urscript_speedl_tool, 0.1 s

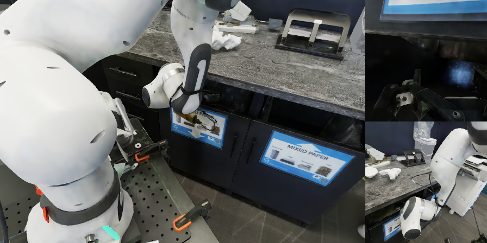R 139 572 767, 78 33 53, -61 20 77, 82. Camera 436, 0 70 71, 100 0 0

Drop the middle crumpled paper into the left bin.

speedl(in_tool([0.059, -0.089, -0.243, -0.10, 0.59, 0.00]), a=5)
rq_move(1)
